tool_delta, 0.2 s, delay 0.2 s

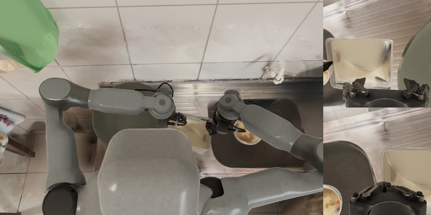R 259 1068 323, -3 100 -6, -98 -1 19, 3. L 75 1012 369, 23 97 10, -96 20 19, 89. Camera 1293, 2 92 40, 100 -2 0

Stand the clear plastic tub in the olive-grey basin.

R497497499500500500497 L500500500500500500459
